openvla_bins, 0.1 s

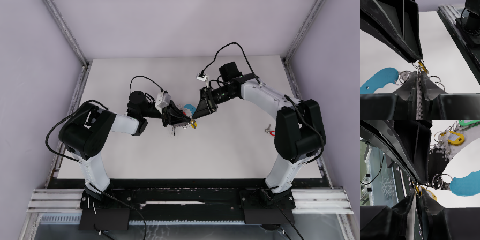R 62 -23 783, -90 33 29, 24 -17 95, 3. L 25 -6 790, 99 10 -14, -15 85 -50, 2. Camera 853, -3 -49 -87

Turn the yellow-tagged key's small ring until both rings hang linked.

128 128 128 126 127 130 0 128 128 128 128 128 128 0
